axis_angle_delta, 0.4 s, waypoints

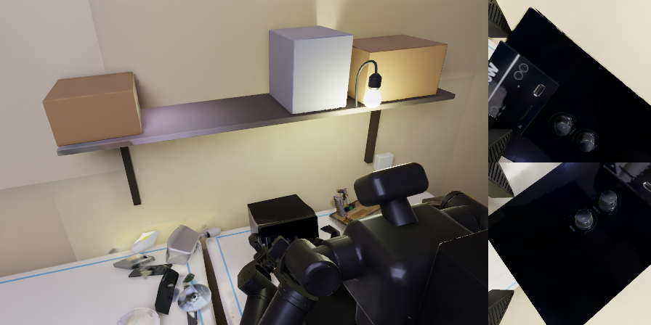R 452 -31 76, 90 8 -42, 38 -63 68, 108. L 484 172 100, 89 -30 -34, -46 -59 -67, 108. Camera -503 522 1060, 84 -23 -48, -29 -96 -4

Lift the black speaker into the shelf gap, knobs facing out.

right position: 0.1 -0.2 -2.2; rotation: -0.53 0.85 0.08 5.6
left position: 0.0 0.0 0.1
